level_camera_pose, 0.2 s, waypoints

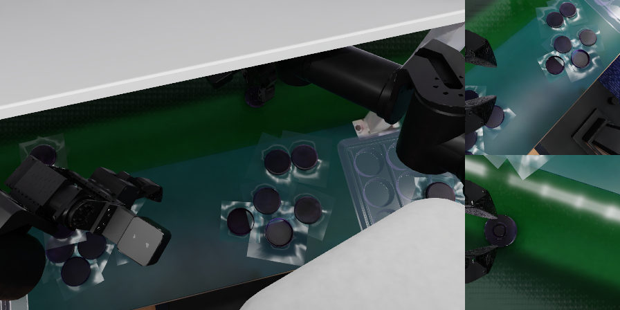R 57 848 433, -1 100 2, -55 -2 83, 39. L -144 679 113, 25 97 6, -50 19 -84, 40. Camera 888, 0 95 30, 100 0 0
R514712358499600502445498583039 L464670278525597506450519416040

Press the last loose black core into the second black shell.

R514714358499600502445498583039 L464670278525597506450519416039
